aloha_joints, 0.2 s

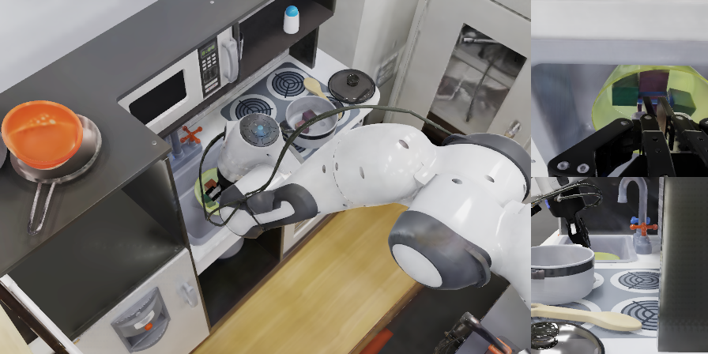R joints 6 53 -4 -90 6 162 -4, 777 29 -21, 34 1 -94, -3 100 0, 10. Camera 226 446 1031, 40 -40 -82, -71 -71 0
[0.106, 0.928, -0.073, -1.565, 0.104, 2.834, -0.073, 0.11]

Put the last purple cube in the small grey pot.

[0.100, 0.935, -0.069, -1.560, 0.106, 2.834, -0.076, 0.11]
